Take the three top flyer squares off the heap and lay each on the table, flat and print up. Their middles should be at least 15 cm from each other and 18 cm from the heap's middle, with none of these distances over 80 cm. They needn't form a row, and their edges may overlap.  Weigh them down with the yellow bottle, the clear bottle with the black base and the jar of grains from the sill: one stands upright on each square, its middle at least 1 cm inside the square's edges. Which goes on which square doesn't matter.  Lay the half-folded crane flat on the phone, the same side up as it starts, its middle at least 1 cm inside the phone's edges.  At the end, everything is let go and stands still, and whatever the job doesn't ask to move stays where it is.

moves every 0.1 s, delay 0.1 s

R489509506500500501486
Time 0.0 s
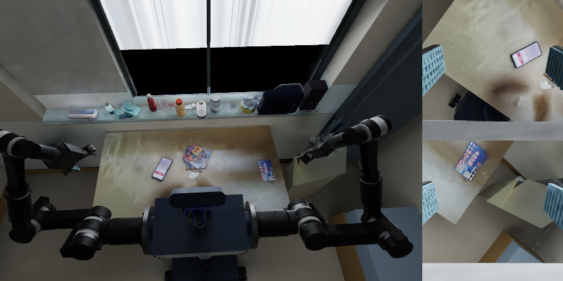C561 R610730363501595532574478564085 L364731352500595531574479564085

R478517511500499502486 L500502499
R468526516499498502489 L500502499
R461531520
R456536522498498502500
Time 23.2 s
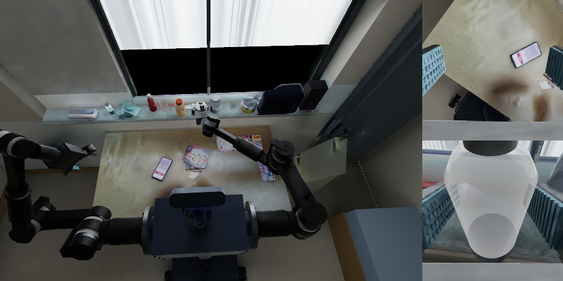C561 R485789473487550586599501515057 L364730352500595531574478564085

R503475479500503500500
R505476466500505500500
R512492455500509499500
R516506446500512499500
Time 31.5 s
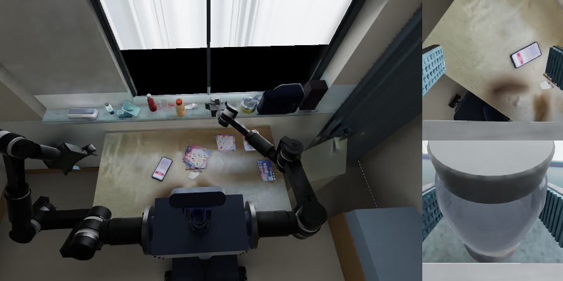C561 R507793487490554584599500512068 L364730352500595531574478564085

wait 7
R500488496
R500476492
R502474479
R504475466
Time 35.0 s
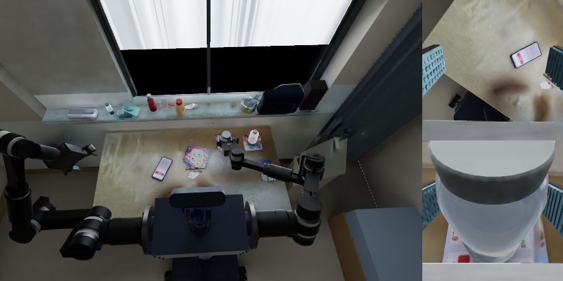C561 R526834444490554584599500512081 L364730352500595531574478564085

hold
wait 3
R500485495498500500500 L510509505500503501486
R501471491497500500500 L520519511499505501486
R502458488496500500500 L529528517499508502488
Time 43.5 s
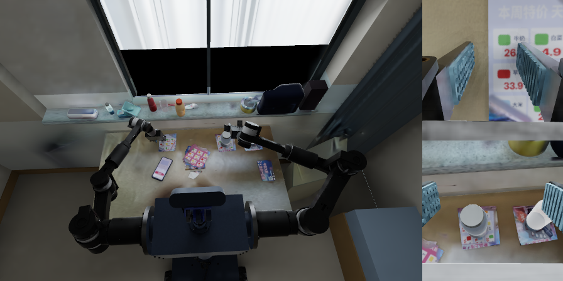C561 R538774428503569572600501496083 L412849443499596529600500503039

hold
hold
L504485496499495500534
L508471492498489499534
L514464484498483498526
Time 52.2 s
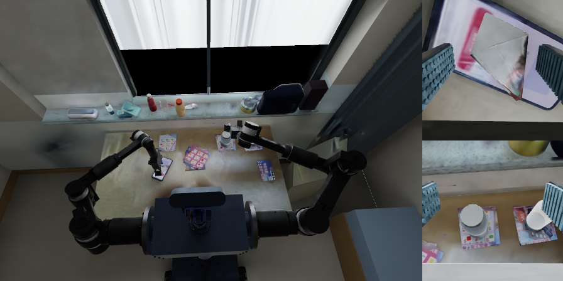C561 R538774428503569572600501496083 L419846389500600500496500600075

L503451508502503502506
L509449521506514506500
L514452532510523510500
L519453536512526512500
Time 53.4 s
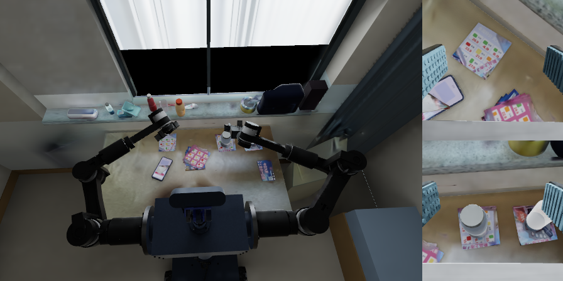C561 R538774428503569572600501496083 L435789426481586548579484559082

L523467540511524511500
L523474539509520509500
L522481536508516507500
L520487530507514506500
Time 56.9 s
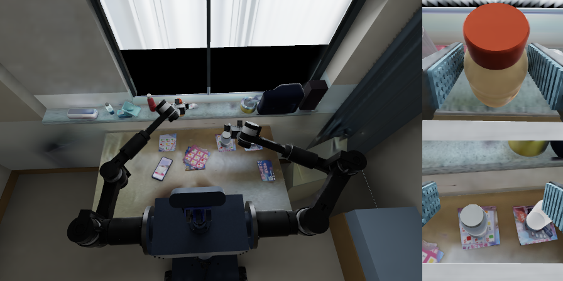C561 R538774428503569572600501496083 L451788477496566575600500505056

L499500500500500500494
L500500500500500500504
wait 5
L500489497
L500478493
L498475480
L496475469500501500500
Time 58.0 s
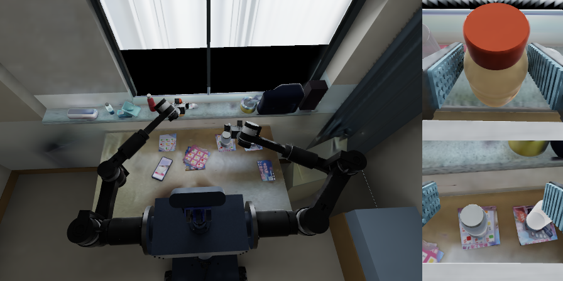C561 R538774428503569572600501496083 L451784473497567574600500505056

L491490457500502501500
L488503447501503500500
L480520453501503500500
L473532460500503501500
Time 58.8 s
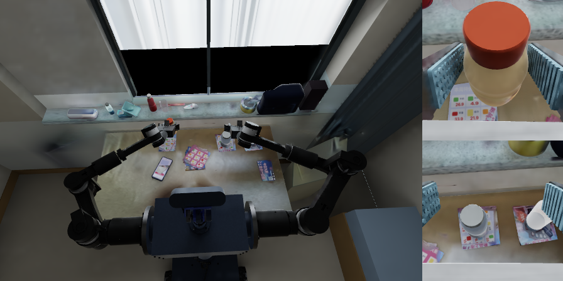C561 R538774428503569572600501496083 L438797446501566575600500498056

L474543498
L479540499500501500500
L487536500
L492533500
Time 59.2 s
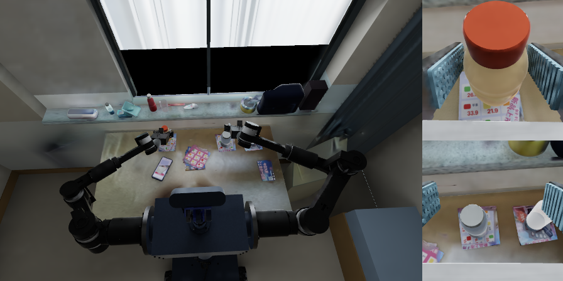C561 R538774428503569572600501496083 L426817444504567574600500495056

L498526499
L500522499
L500515500
L500510500
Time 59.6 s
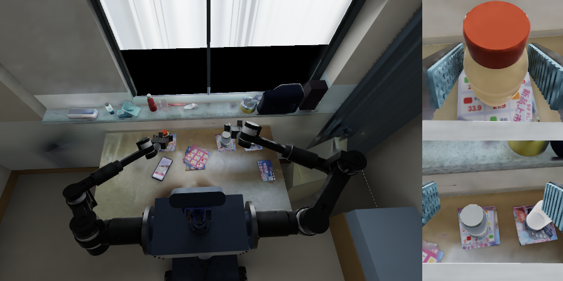C561 R538774428503569572600501496083 L425828444503567574600501495056

L501505500
hold
hold
hold
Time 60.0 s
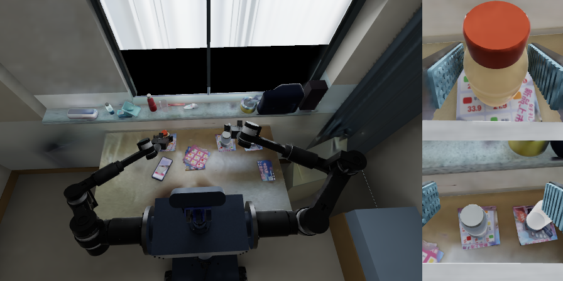C561 R538774428503569572600501496083 L425830444503566575600501495056

L500499501500500500529
L500500500500500500529
L500500500500500500524
L500500500500500500509
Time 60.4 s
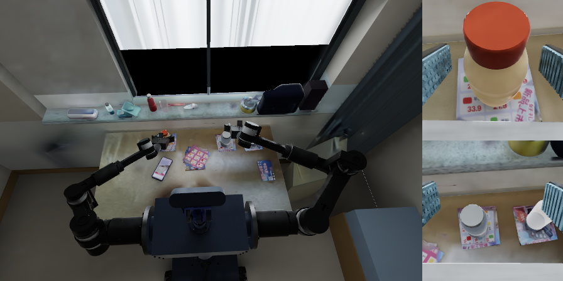C561 R538774428503569572600501496083 L425830444503566575600501495079

hold
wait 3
L500486496499500500500
L500473491497500500500
L498460488497500500500
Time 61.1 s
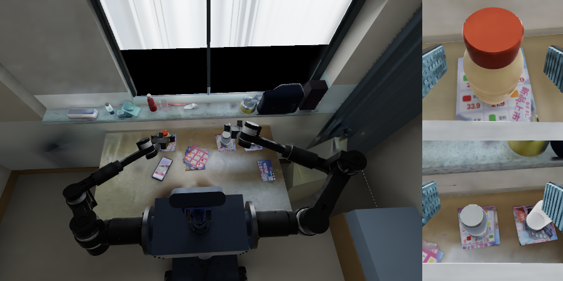C561 R538774428503569572600501496083 L425826443504568574600500495082

L497453486496500500500
L494451484495499500500
L492452484496499500500
L486460485495494500500
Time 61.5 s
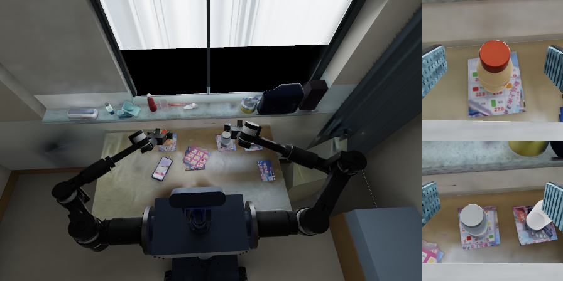C561 R538774428503569572600501496083 L424807436504572569600500495082

L480467485494489500500
L483474486494491500500
L484479488495493500500
L487485491497494500500
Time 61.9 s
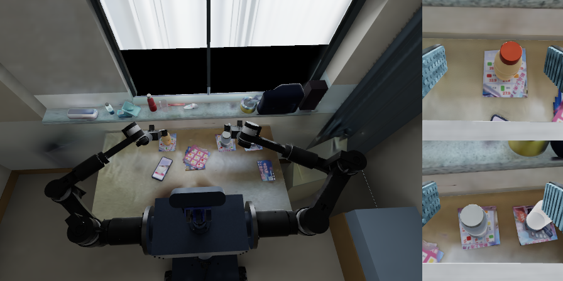C561 R538774428503569572600501496083 L417794430496578563600500507082

L491489494498496500500
L495495497
L498499499
hold
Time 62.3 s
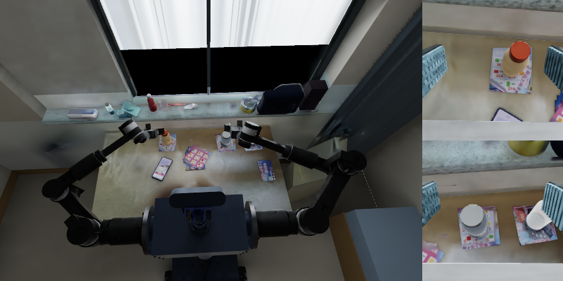C561 R538774428503569572600501496083 L414790428493579561599500512082

hold
hold
hold
hold
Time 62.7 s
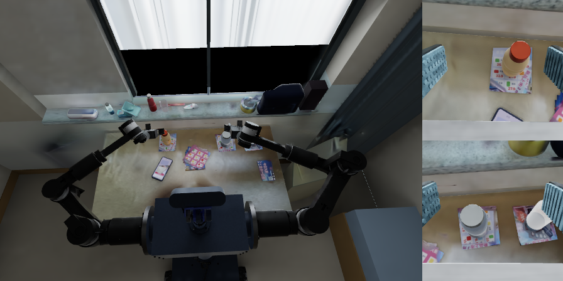C561 R538774428503569572600501496083 L414790428493579561599500512082

hold
hold
hold
hold
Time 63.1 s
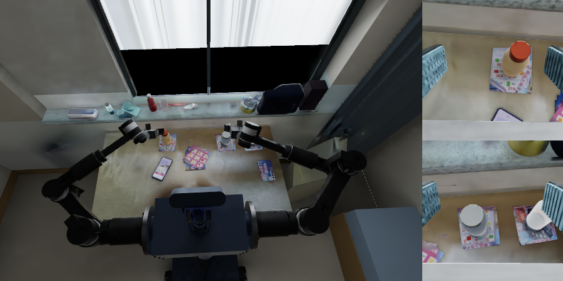C561 R538774428503569572600501496083 L414790428493579561599500512082

hold
hold
hold
hold
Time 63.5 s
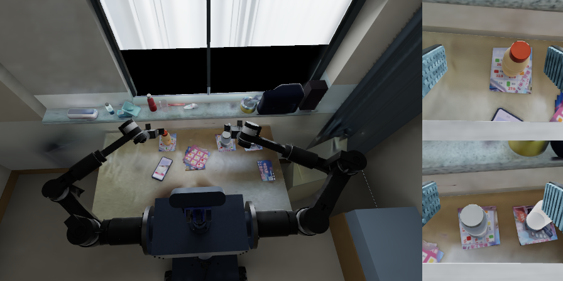C561 R538774428503569572600501496083 L414790428493579561599500512082

done
